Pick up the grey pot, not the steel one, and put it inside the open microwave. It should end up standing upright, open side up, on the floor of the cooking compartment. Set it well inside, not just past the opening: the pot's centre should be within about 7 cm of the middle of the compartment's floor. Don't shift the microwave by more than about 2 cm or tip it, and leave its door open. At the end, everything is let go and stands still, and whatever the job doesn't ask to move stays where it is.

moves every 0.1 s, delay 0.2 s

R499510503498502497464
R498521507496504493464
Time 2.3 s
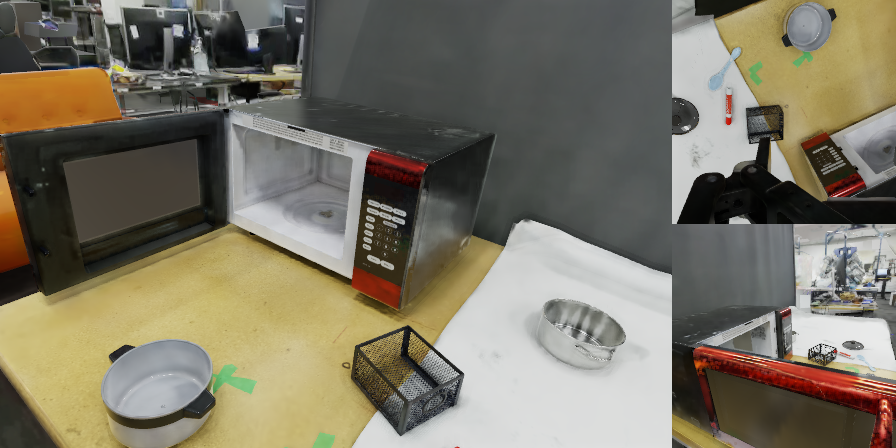C526 R483481315496597525447476581088e374409254

R497536511493507488468
R495547513490509485479
R493558512488510481488
R492565510487511479500
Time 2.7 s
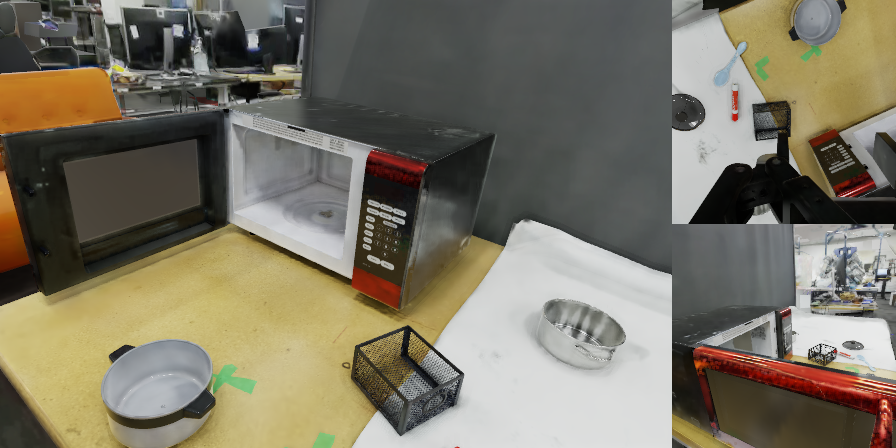C526 R484489319504598520449485585055e373409255

R492570508487510479500
R493573505488509480500
R495574503489506482500
R497575501490505485500
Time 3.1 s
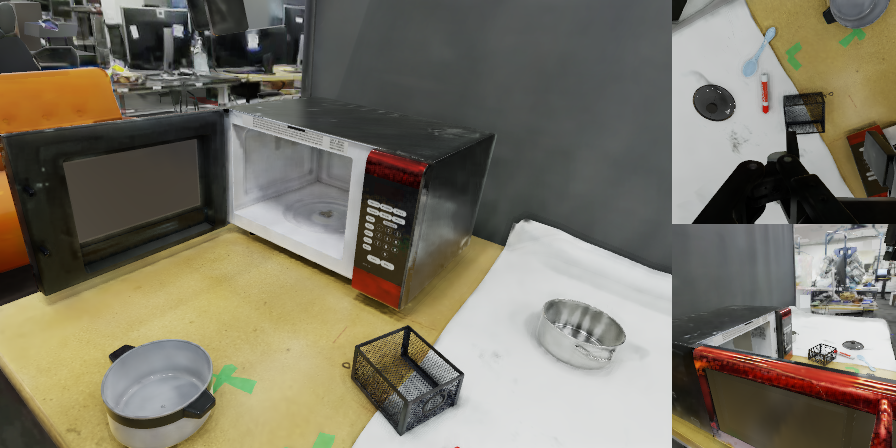C526 R482509324525597505456506590052e371409261

R496576501493503489500
R495576501495502492500
R494569502498501495500
R493562503
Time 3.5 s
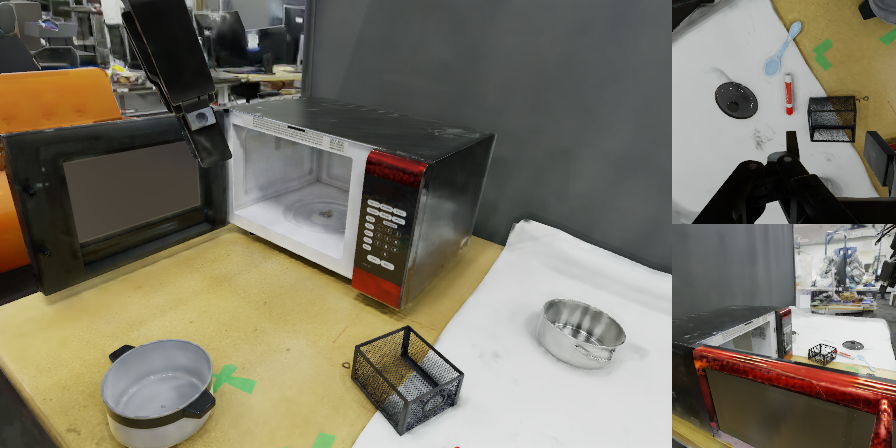C526 R480531324539592495461521589052e376407273

R493551504503501501500
R494542505504501502500
R496534507505501502500
R498529509505501501500
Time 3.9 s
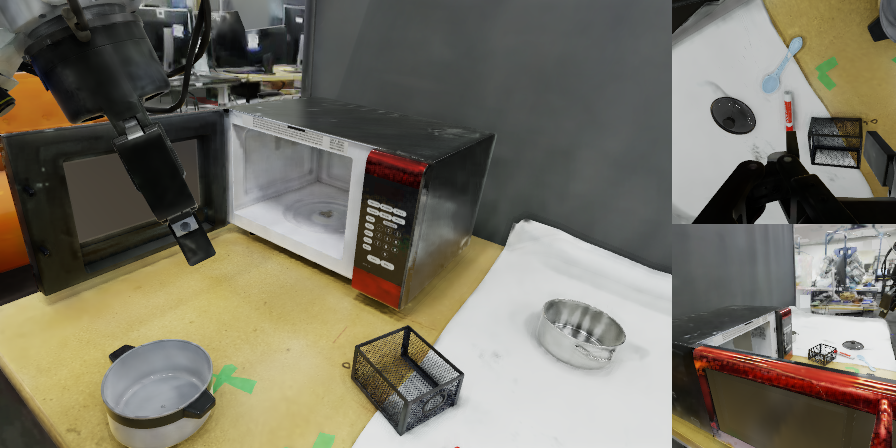C526 R476549323540591494461523589052e388407284

R497529510506501502500
R496531511506501502500
R493537512507502503500
R491542511507502503500
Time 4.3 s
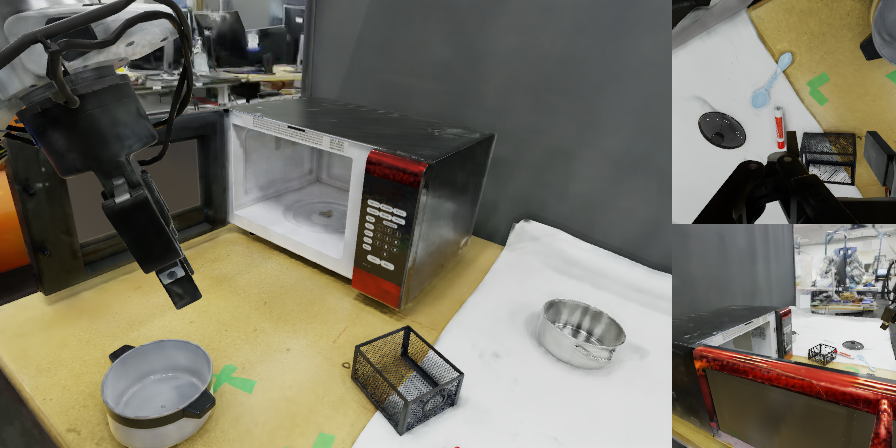C526 R473557324539592497460520590052e402408285

R487552514509503504500
R483560515510504505500
R481561518511505506500
R480560520512505506500e583546482
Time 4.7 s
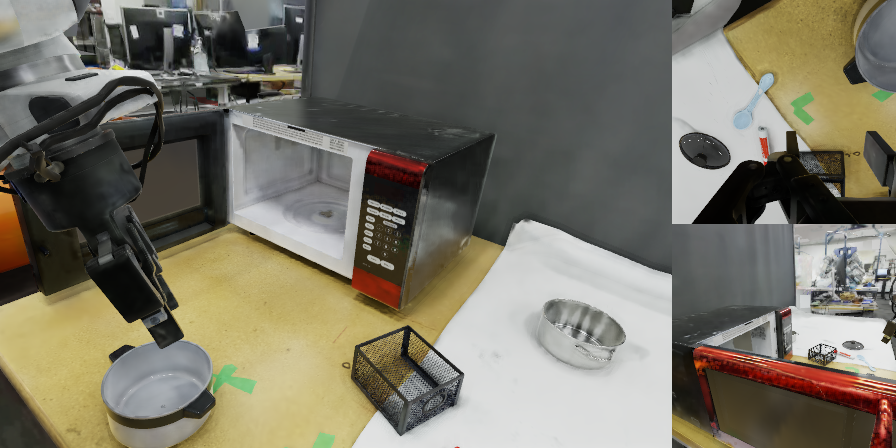C526 R468570324537593502461514591052e420412281

R484550519511505505500e567543485
R488540517509505504500
R495526512506503502500
R500514508504502501500
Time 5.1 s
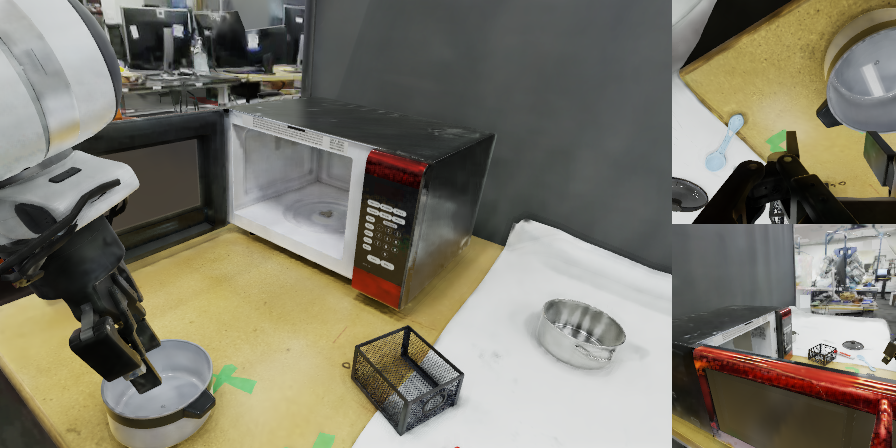C526 R461585328532594509464503593052e438422277

R504506505
R506502502
R506500501
R506500500
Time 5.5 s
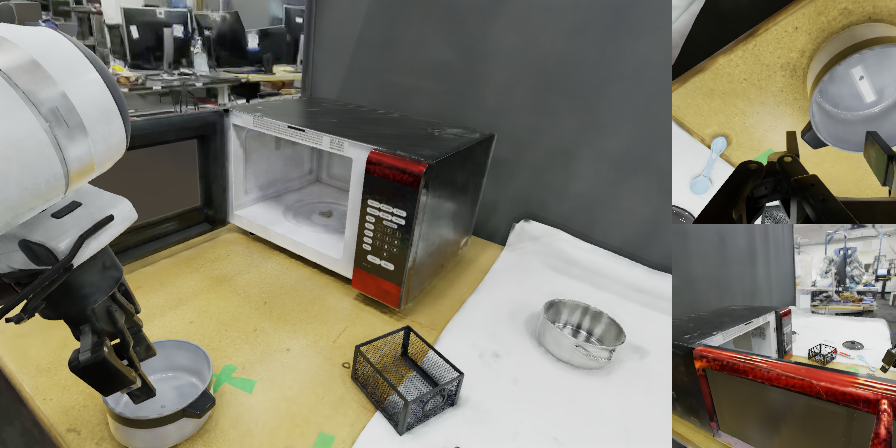C526 R459588330530595512465500594052e444426275

R505500500
R503500500
hold
hold
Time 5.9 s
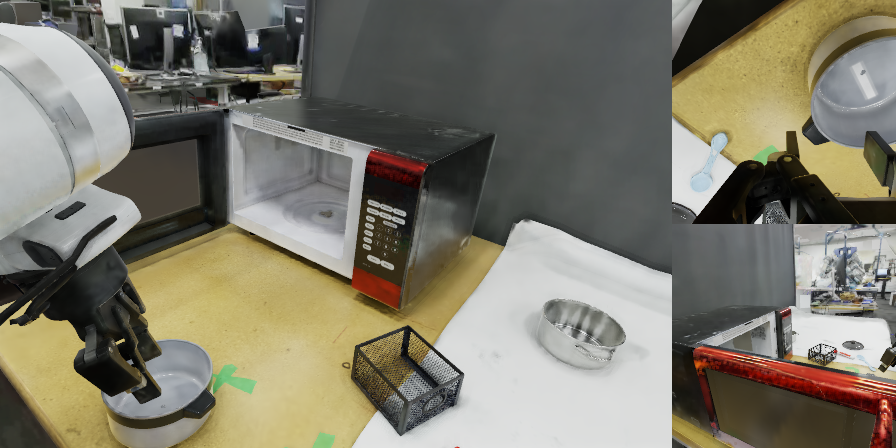C526 R461588330532594512465499594052e444427275

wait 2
R502513499
R505524498
R505528498
R503531500
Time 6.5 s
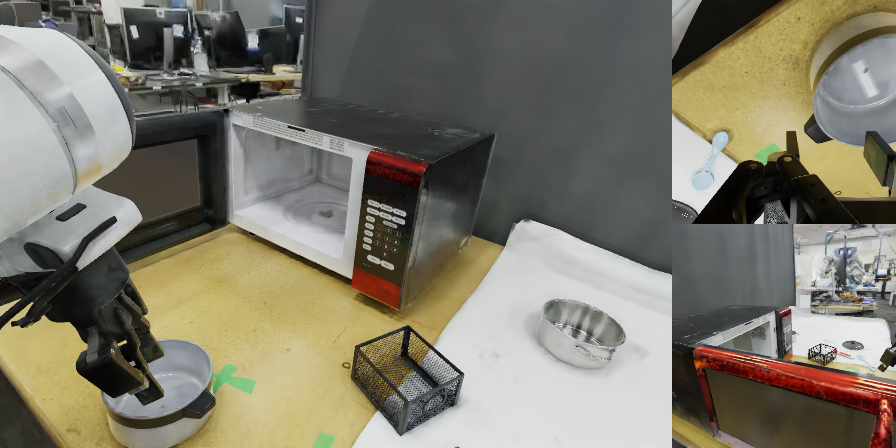C526 R462590329533594512465501594052e446428275

R501529501
R500526502
R499521503
R499517503
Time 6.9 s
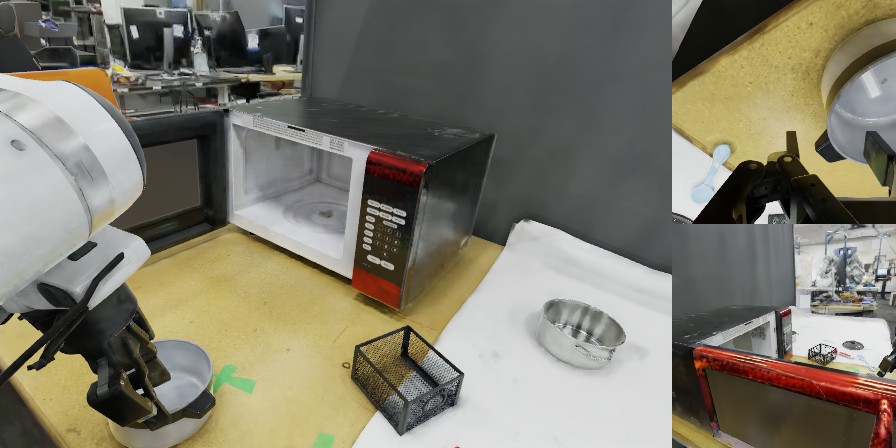C526 R463597328533594512465500594052e452435273

R500514503
R500512502
R500511502
R500511501
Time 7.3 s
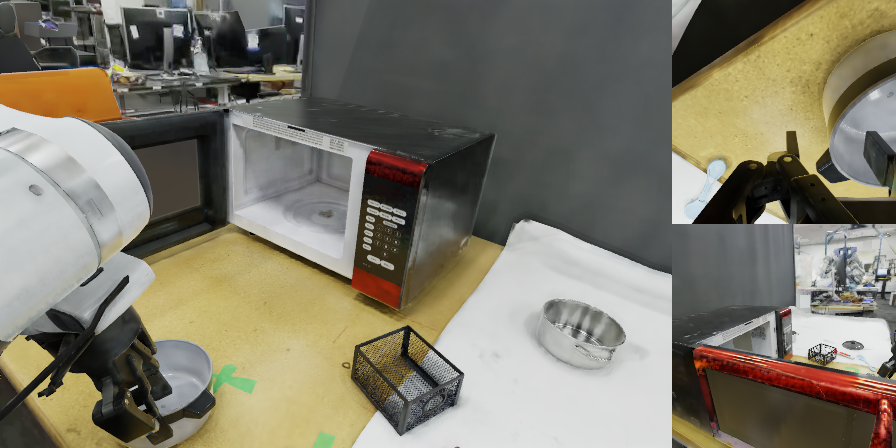C526 R463602329532594512465500594052e456440273

R500508501
R500505501
R500503501
hold
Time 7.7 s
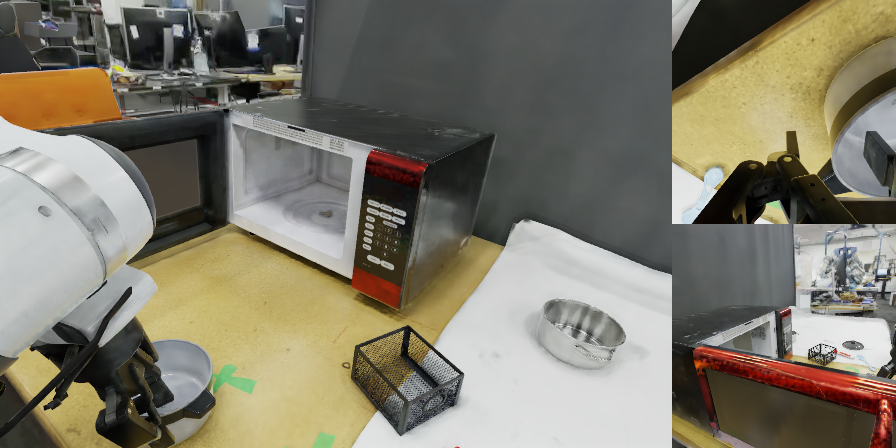C526 R463604329532594512465500594052e458442272

hold
hold
hold
R499500500499500500460
R499500500499500500460
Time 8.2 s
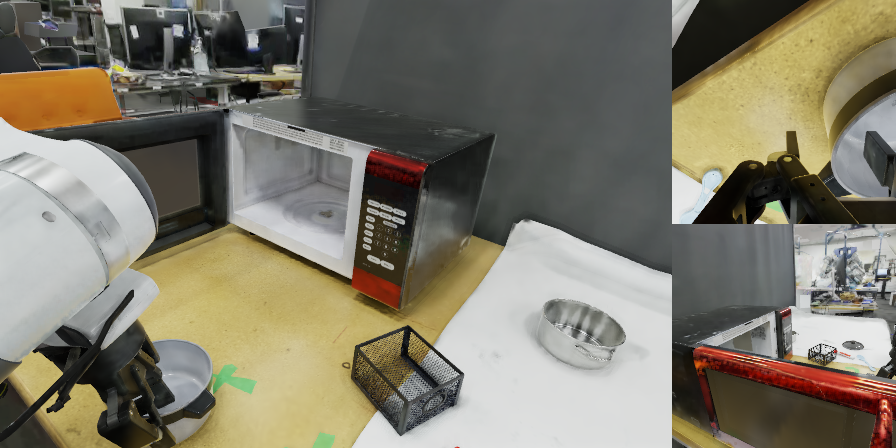C526 R463605329532594512466500594052e459443272

R500500500500500500460
R500499500500500500461
R500499499500501500471
R500499499500501500480
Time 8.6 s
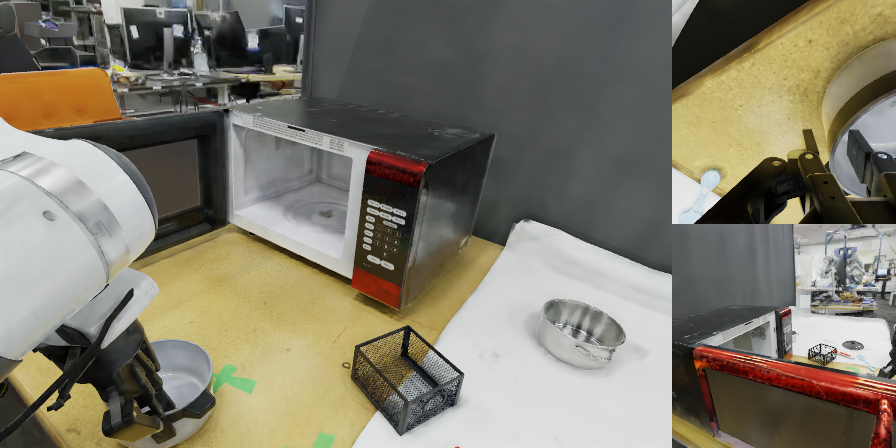C526 R463605329532594512465500594019e459443273

R500499499500501500490
R500499499500501500495
R500499499500500500495
R500499499500500500495
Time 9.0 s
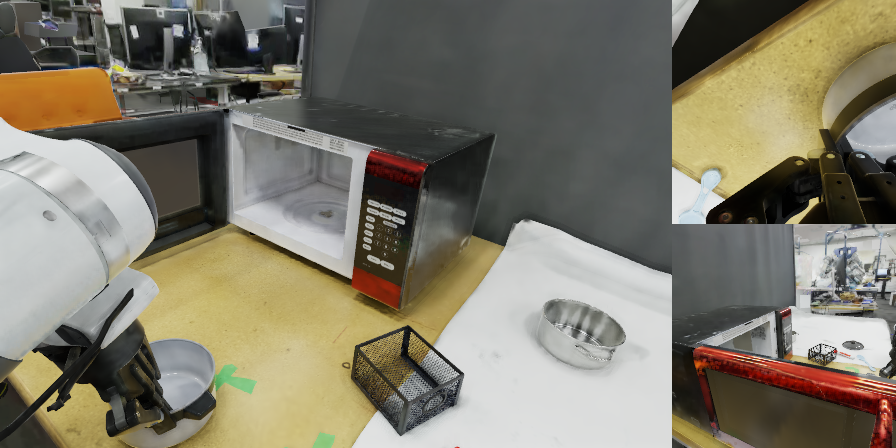C526 R463605329532594512465500594005e458443273

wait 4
R501490505
R501482511
R503478525
R505476538
R506477545500496500495
R507482552500495500495
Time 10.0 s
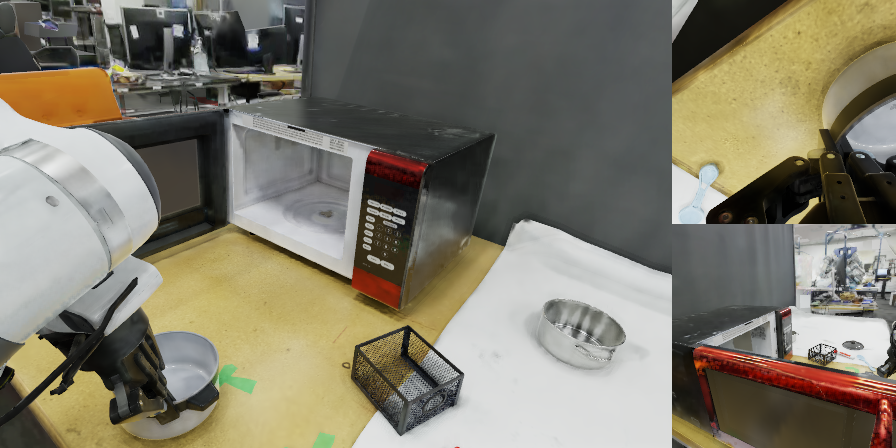C526 R463603332532594511468500595005e458442274

R507487555500495500495
R507491555500495500495
R506495555500495500495
R506498556500495501495
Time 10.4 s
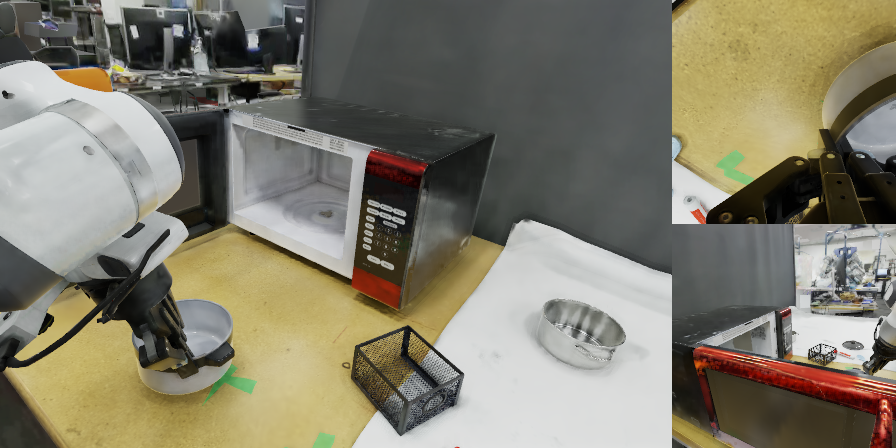C526 R466598347533594511466501594005e456440282

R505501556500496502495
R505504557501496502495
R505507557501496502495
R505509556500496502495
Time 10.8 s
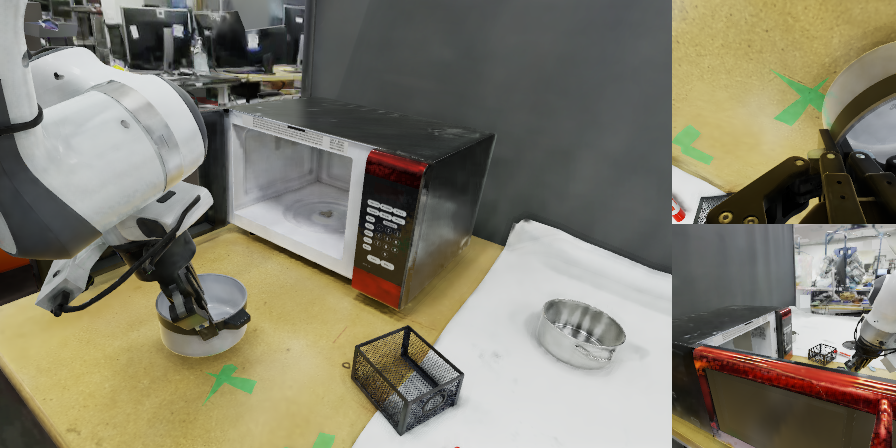C526 R468596361533594512464501593005e456442290

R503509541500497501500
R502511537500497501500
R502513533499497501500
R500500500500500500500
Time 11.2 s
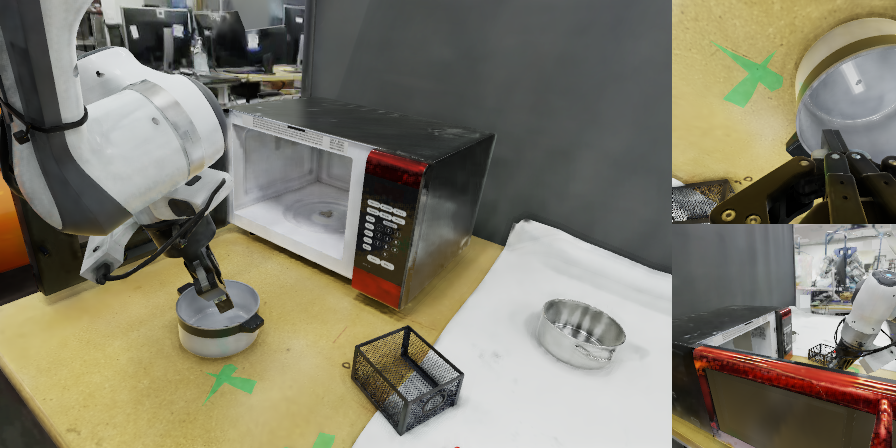C526 R470597374532594513463500593000e457446295

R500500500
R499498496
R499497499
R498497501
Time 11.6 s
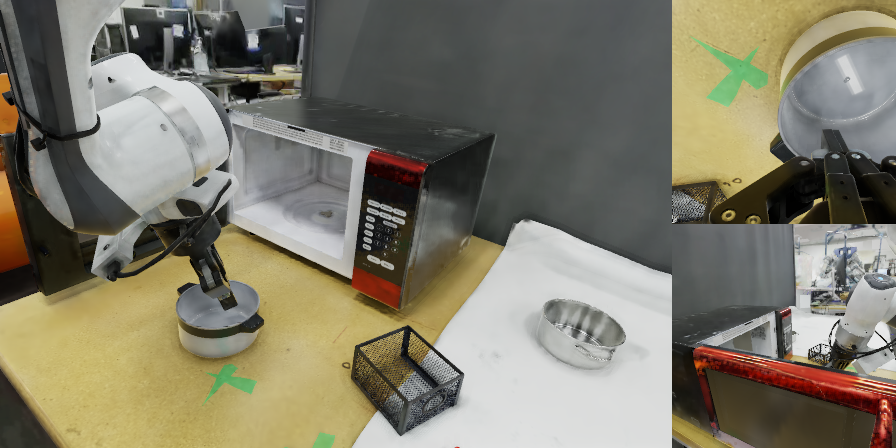C526 R470598375532594513464500593000e458448296

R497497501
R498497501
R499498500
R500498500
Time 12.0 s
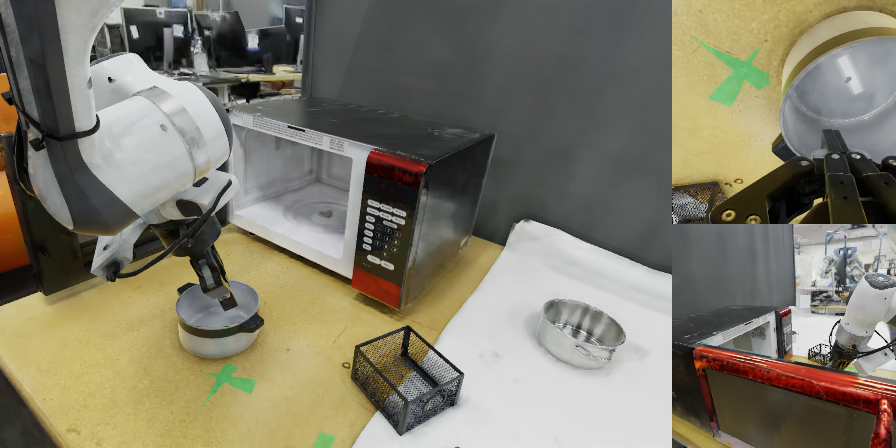C526 R470598375532594513463499593000e458448296

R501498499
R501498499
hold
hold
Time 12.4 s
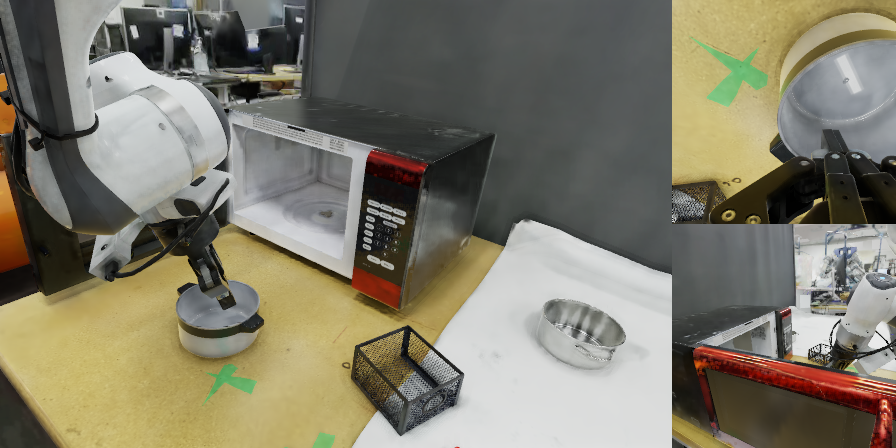C526 R470598375532594513463500593000e458448296

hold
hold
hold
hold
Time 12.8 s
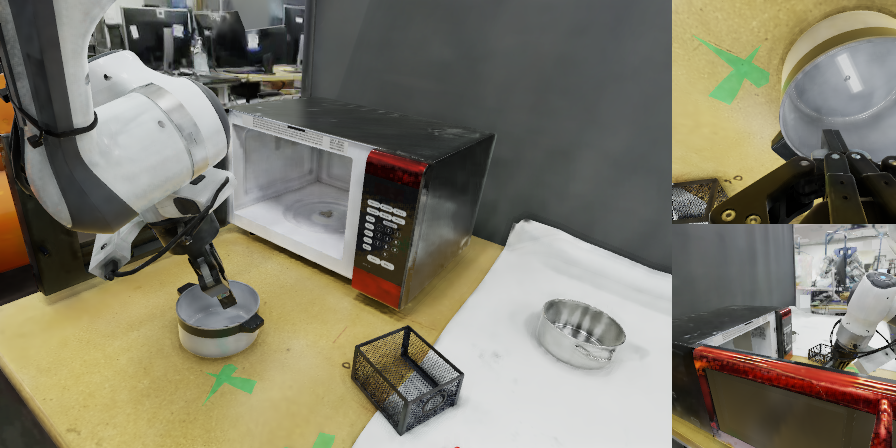C526 R470597375533594513463500593000e457447296

R500501501500500500540
R500501501500500500540
R500501501500500500540
R500501501500500500540
R500501501500500500531
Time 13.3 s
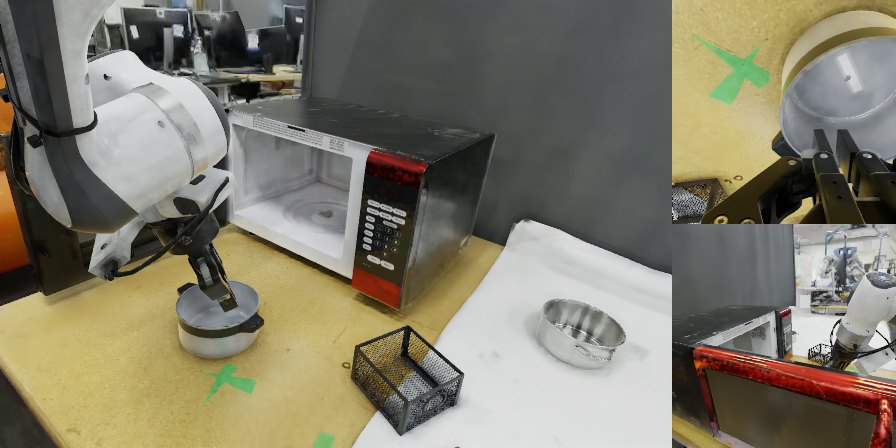C526 R470597375533594513463500593022e457447296

R500501501500500501522
R500501501500500501513
hold
hold
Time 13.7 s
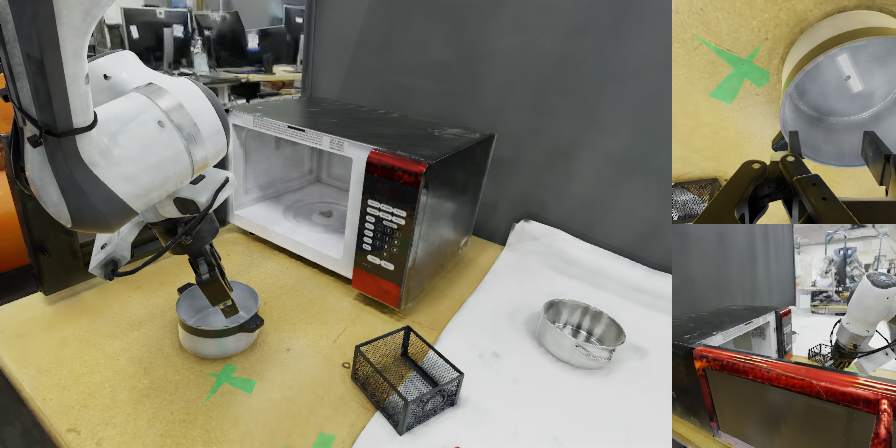C526 R470597375533594513463500593051e457447296

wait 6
R499494493500503501500
R498487485500505501500
R498492477500508500500
R497498470499509500500
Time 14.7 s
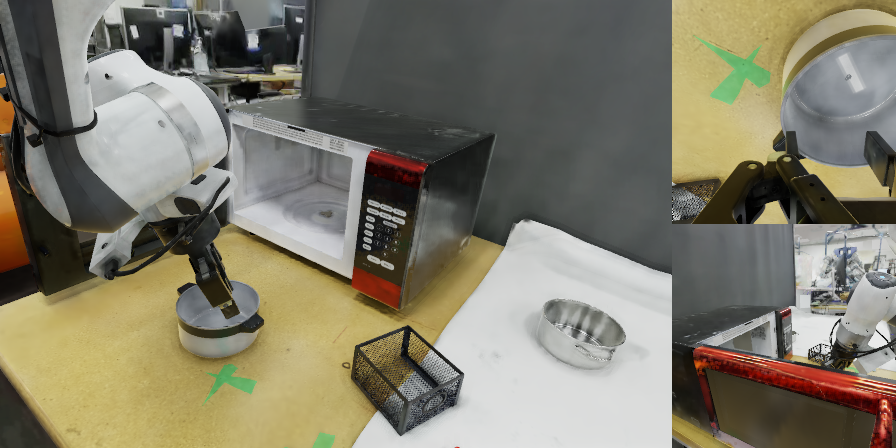C526 R470597375532594513465499594053e458447295

R496502470499510499500
R497507477499507499500
R499509484499504498500
R501511490500502497500
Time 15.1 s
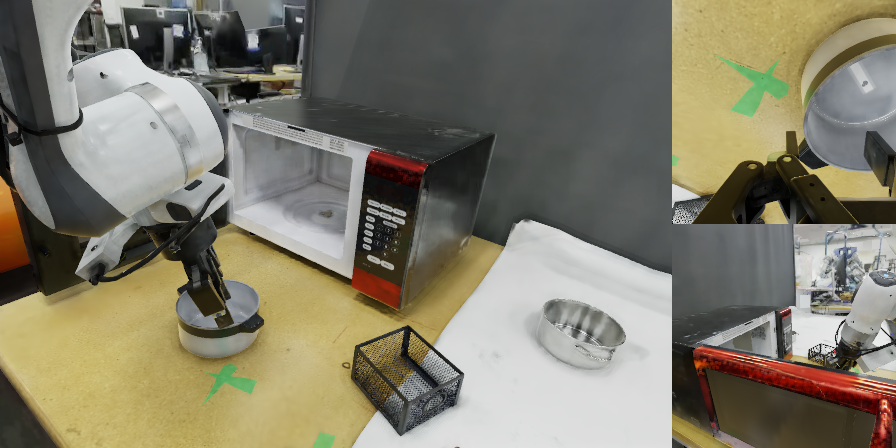C526 R469598368531595510473499596053e458446293

R501512493500501497500
R500513495
R500514497
R501514499
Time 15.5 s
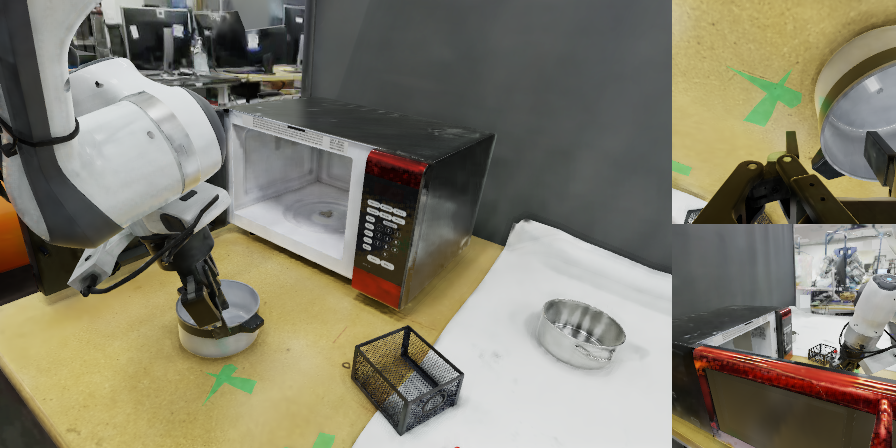C526 R469600366531595509474499597053e458447292

R502513500
R503511501
R503508501
R503506501
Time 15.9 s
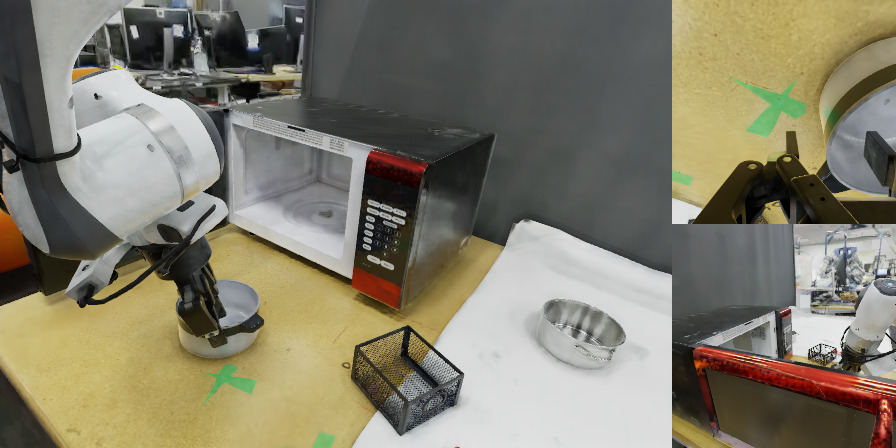C526 R469603365531595509474499597053e460449292

R503504501500500497500
R503504501500500497500
R503503501500500497500
R502503501
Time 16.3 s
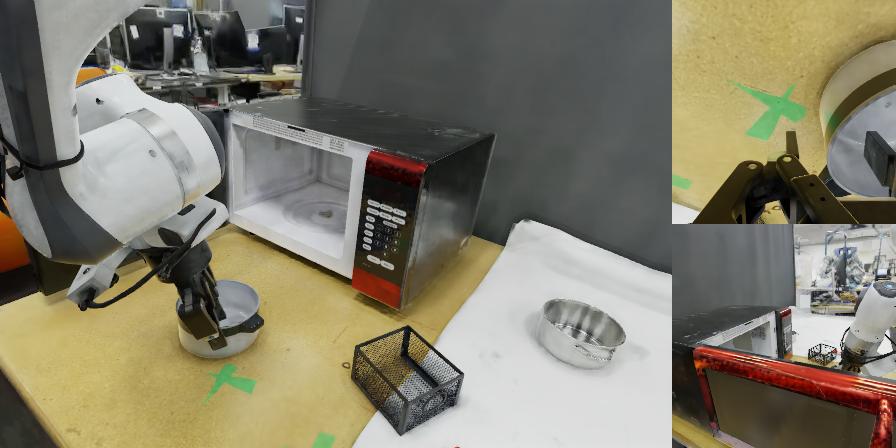C526 R469603366531595509474499597053e460450292

R501502501
hold
hold
hold
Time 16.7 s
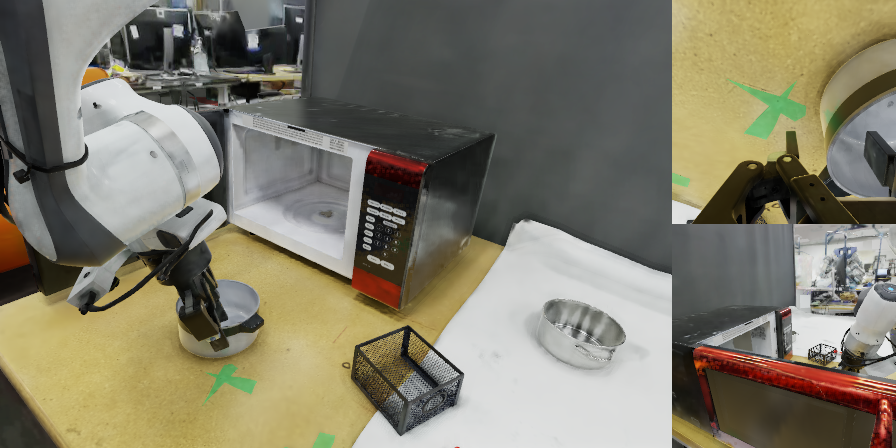C526 R469604366533594509474500597053e460450294

hold
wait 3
R500500499500500500460
R500500499500500500460
R500500499500500500460
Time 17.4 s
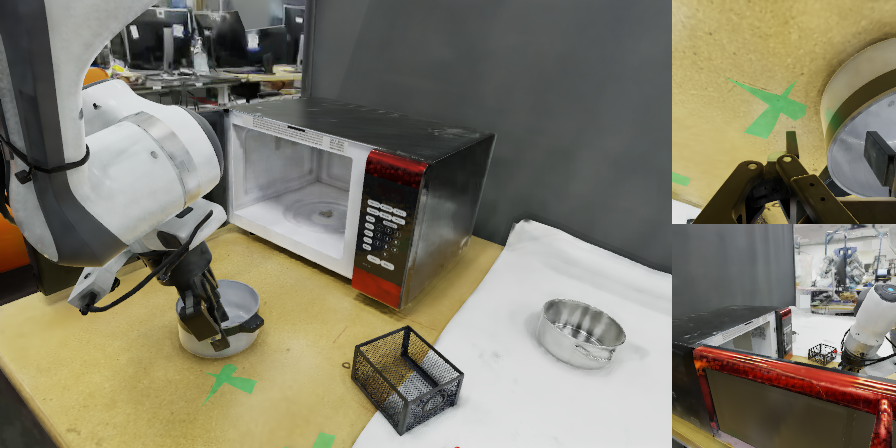C526 R469604366533594509475500597049e460450294

R500500499500500500461
R500500499500500500470
R500500499500500500480
R500500499500500500490
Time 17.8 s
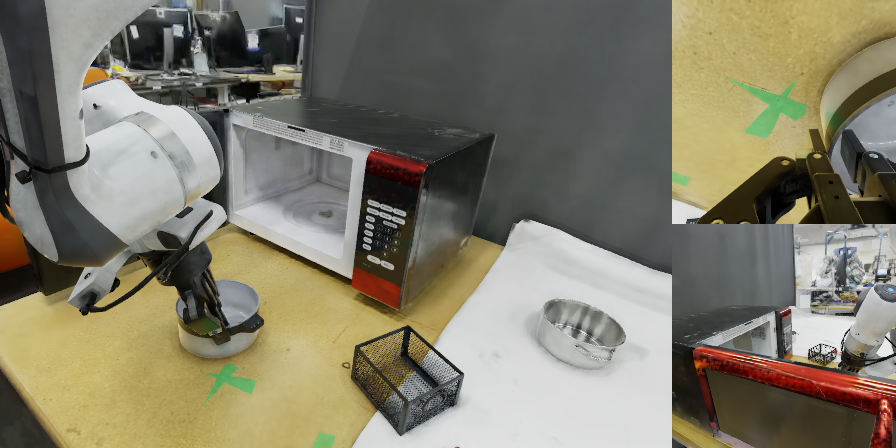C526 R469604366534594509474500597010e460450294

R500500499500501500495
R500500499500501500495
R500500499500500500495
hold
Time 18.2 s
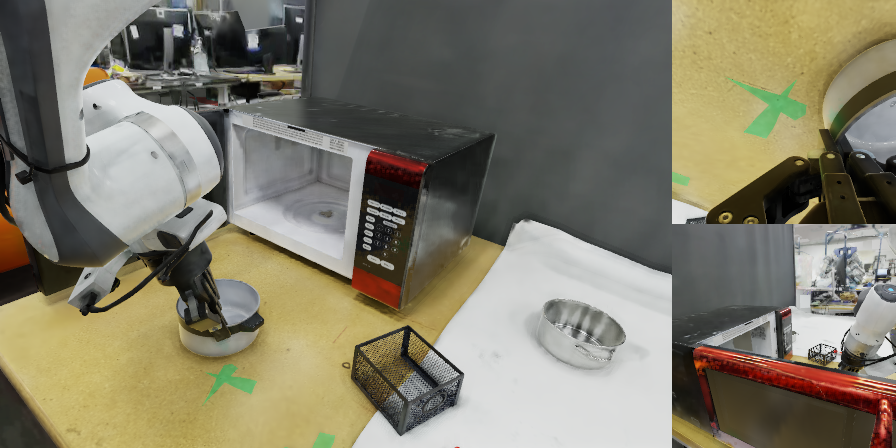C526 R469604366534594509475500597005e460450294

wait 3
R499490502
R499479505
R500476520500496501495
R500474533499492500495
R501476541499490500495
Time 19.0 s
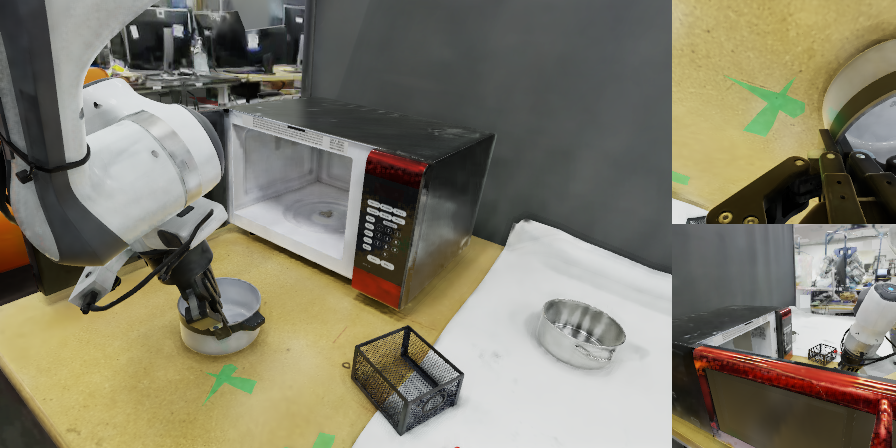C526 R470603367533594509475499597005e460450294

R501485543499489500495
R501494541500490500495
R500500536500491500495
R499505532500493501495
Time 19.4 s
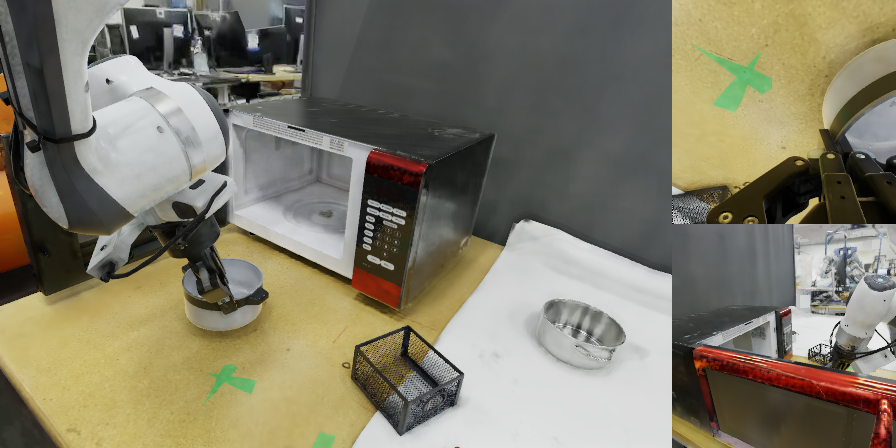C526 R471598377533594512467500594005e459450296

R498506525500494502495
R499509519499496502495
R499510515499497502495
R499510512499497502495
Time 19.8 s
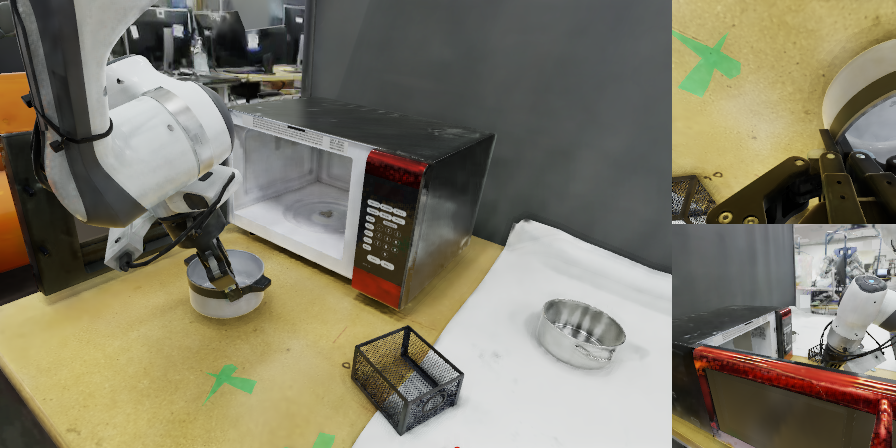C526 R470599382533593514462500593005e459452299

R499510512
R499510511
R500510512
R500507511
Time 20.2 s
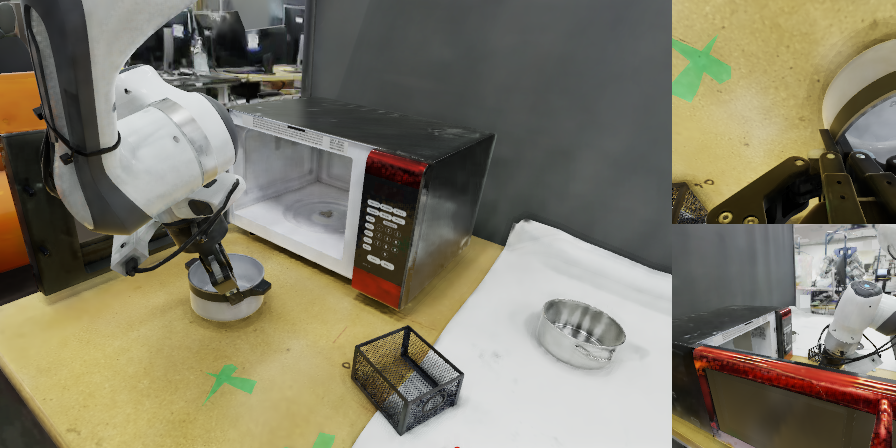C526 R470602384532594513461500592005e460455300

R500504510
R500501509
R500500509
R500499508
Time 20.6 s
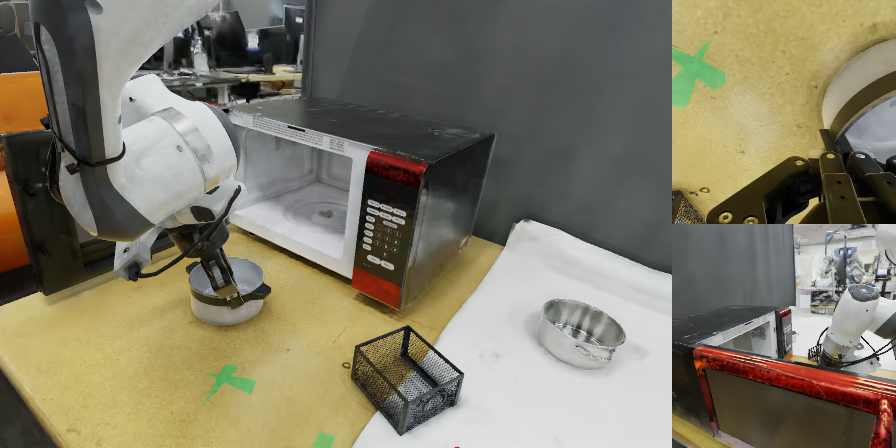C526 R470604384531594513462500592005e461457301

R500499508
R500500507
R499500505
R499500503
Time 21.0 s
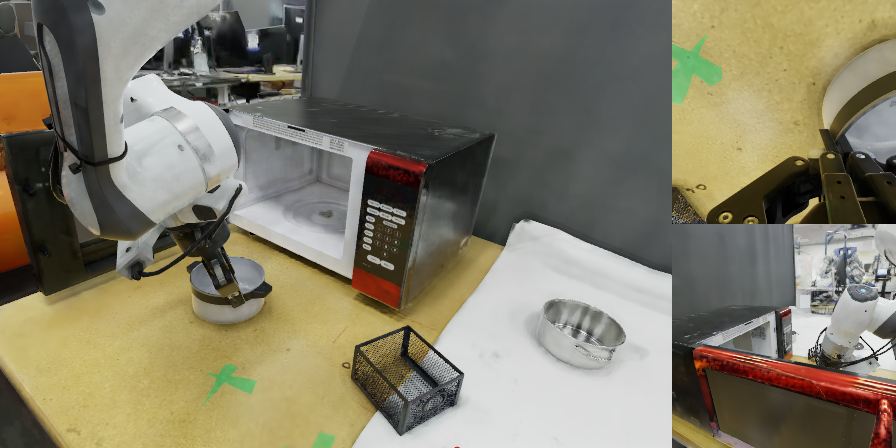C526 R471604386532594514460500592005e460457302

hold
hold
R499499498
R499499498
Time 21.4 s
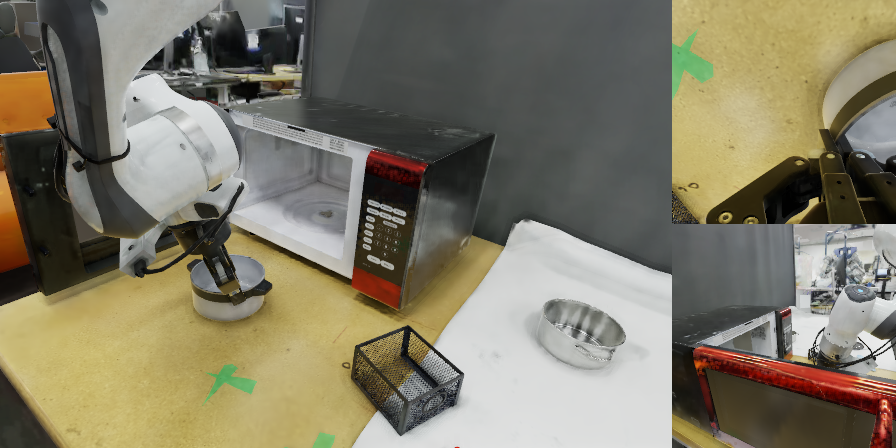C526 R470604387531594514459500591005e460457303

R499499498
R499499498
R499499498
R499499498
R499499498
R499499498
R499499498
R499499498
R499499498
R500499498
R500499498
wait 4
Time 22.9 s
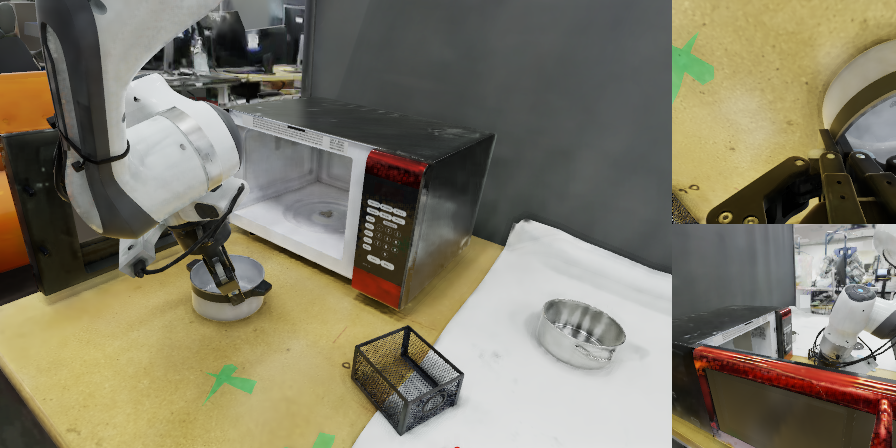C526 R470604387531594514460500591005e460457302

hold
hold
R501499501501500497540
R502499501502500495540
R503498502505500489540
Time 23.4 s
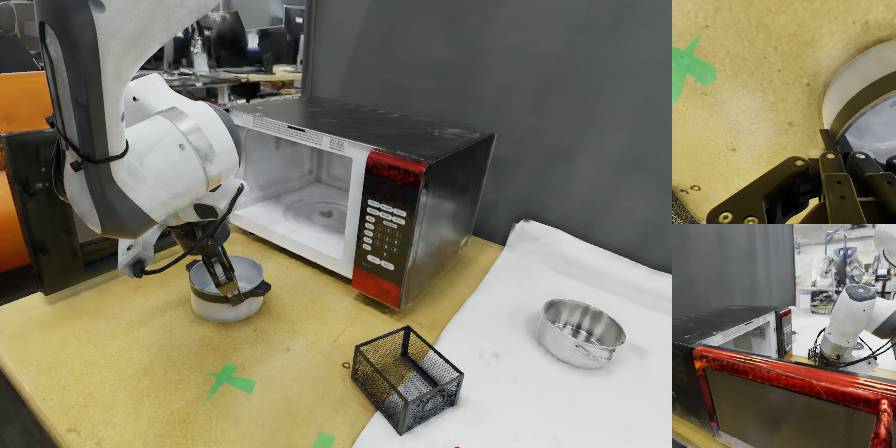C526 R470604386531594514460500591007e460457302

R504497502507500483536
R504496503510501478527
R503495505511501475518
R503493508513501474508
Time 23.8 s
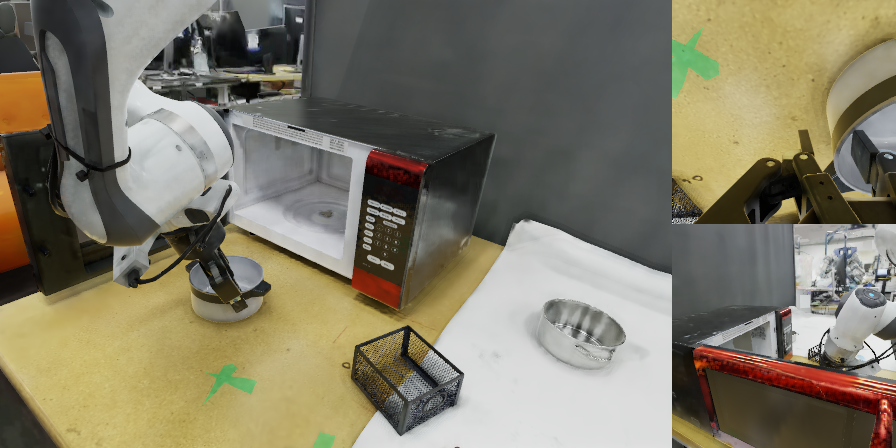C526 R471604385541589518458501591044e459456304

R503491509514501473500
R503491509515501473500
R503492509515500474500
R501494510515500475500
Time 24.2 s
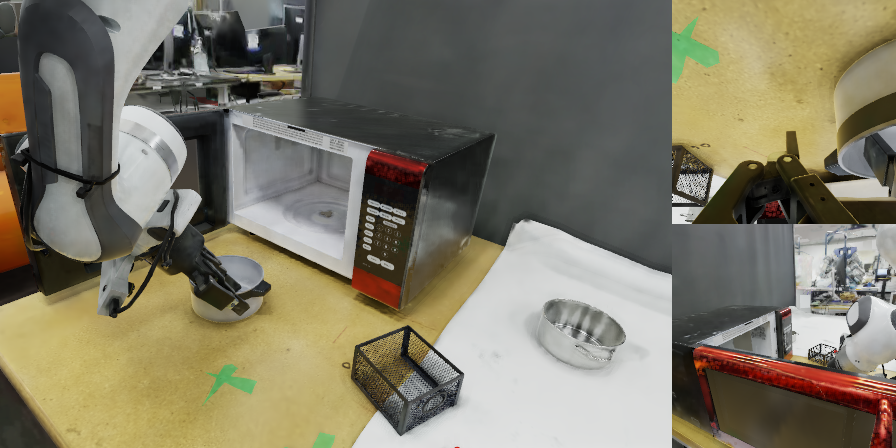C526 R473602385563573526459503591052e457457309

R500496511515499475500
R498500511512499483500e499529520
R496503510509499490500e502524511
R497504509506499496500
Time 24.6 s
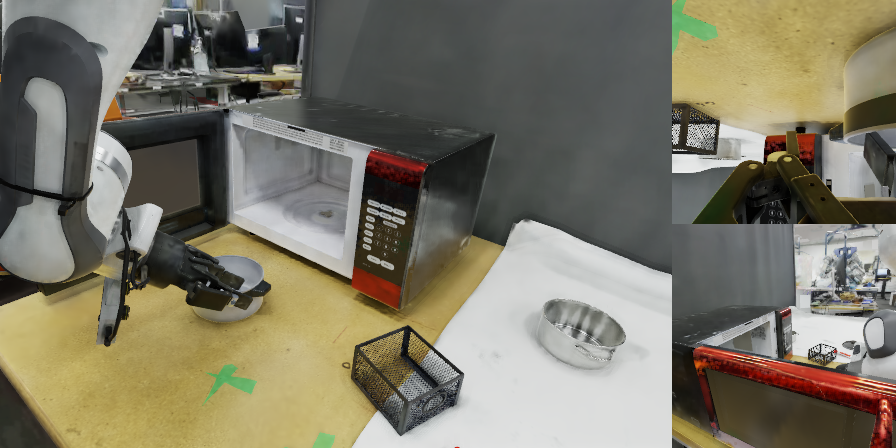C526 R474599386579551533460504591052e454459315

R500504508505500498500
R500503508505500499500
R499503508505500500500
R498505507504500500500
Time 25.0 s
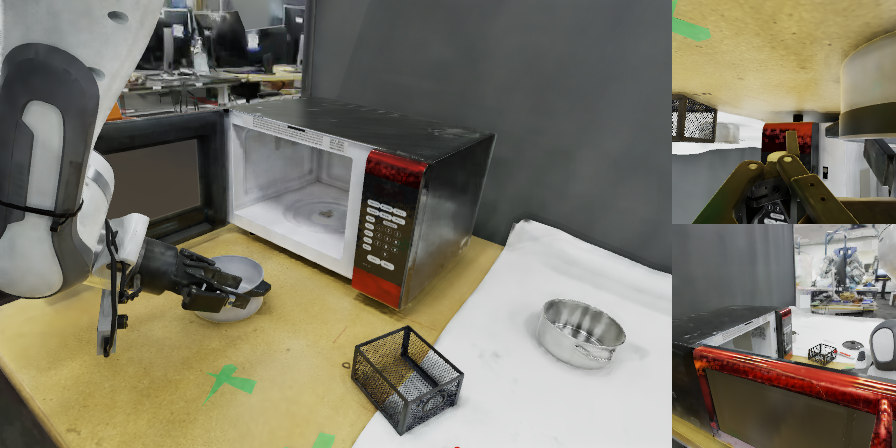C526 R473599386581548534460503591052e454462318

R499505505
R500504504
R500503502
hold
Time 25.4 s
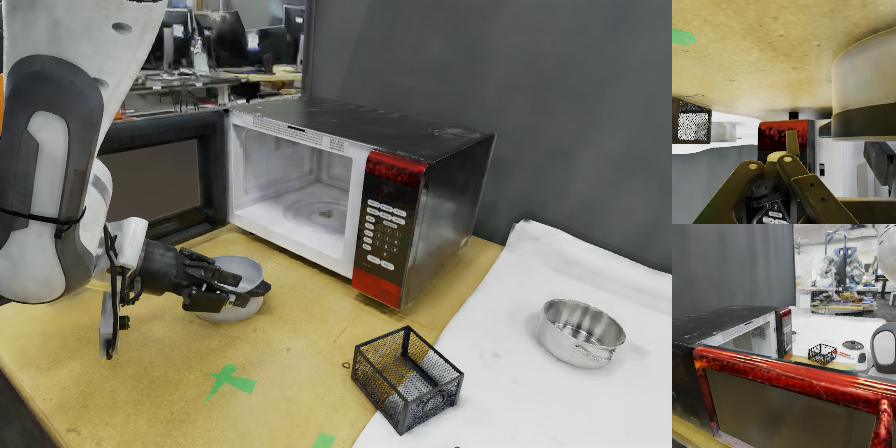C526 R473600387581546536459500591052e454464318

hold
R500498500
R500498500
R500498500
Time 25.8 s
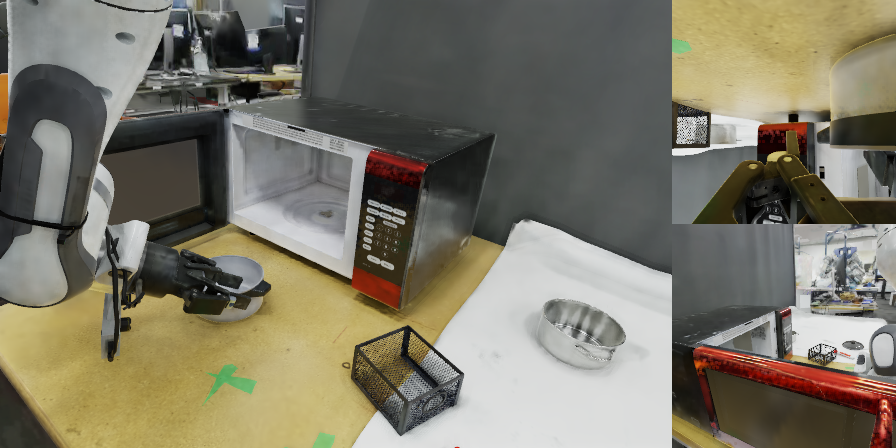C526 R473601388581546536460499592052e455465318

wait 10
R499499500499499500460
R499499500499499500460
R499499500499499500460
R499499500499500500461
R499499500500500500471
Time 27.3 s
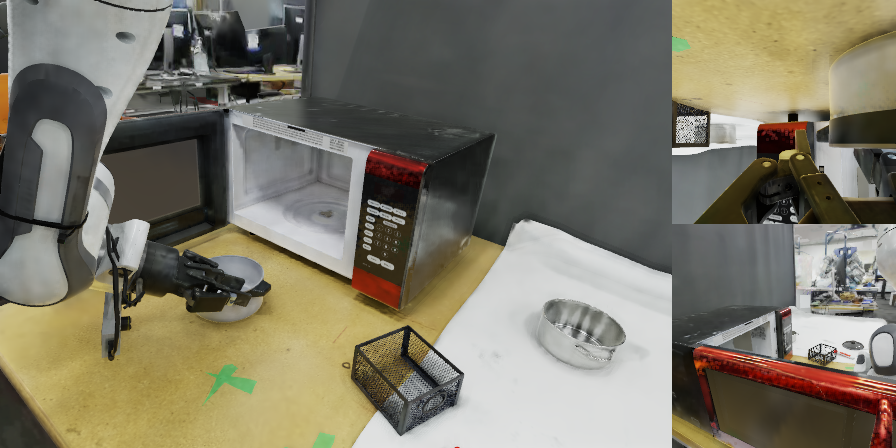C526 R473601388581546536459500591029e455465318

R500500499500500501480
R500500499500500501490
R500500499500500501495
R500500500500500501495
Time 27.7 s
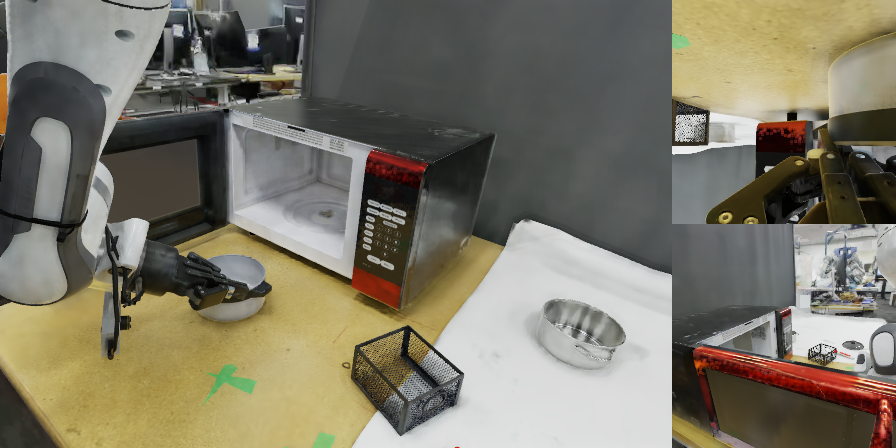C526 R473601388581546536459500591005e455465318

R500500500500500500495
hold
hold
hold
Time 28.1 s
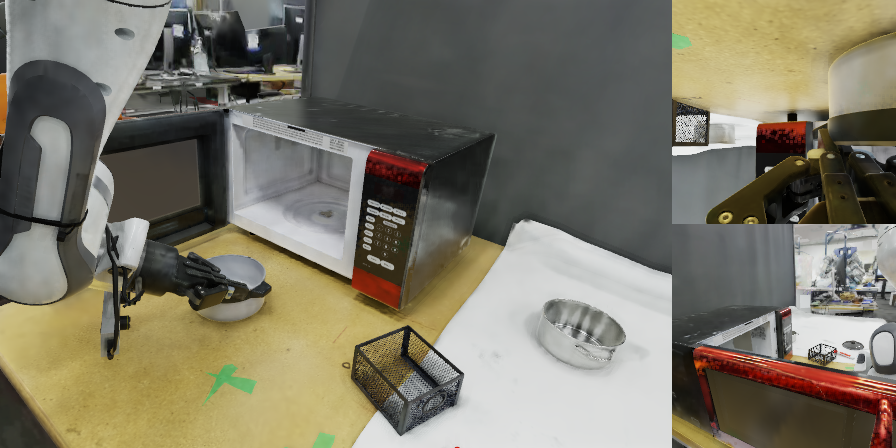C526 R473600388581547536459500591005e454463317

hold
R500489501
R500478502
R499463509
R498451515
R496447525e493467487
R495448533e493472490
R496465524
